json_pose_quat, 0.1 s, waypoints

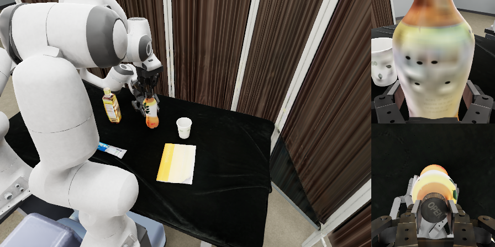R 540 -66 213, 0 0 -100, -92 40 0, 28. L 539 -67 97, -56 -78 -28, -81 59 0, 63. Camera -143 -579 792, 66 31 -68, 42 -91 0
{"right": {"position": [0.540, -0.066, 0.213], "rotation": [0.002, 0.547, -0.837, 0.000], "gripper": 0.028}, "left": {"position": [0.539, -0.067, 0.097], "rotation": [0.533, 0.364, -0.714, 0.271], "gripper": 0.063}}

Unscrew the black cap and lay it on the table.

{"right": {"position": [0.539, -0.066, 0.214], "rotation": [0.002, 0.809, -0.588, 0.000], "gripper": 0.000}, "left": {"position": [0.539, -0.065, 0.094], "rotation": [0.529, 0.365, -0.717, 0.268], "gripper": 0.024}}
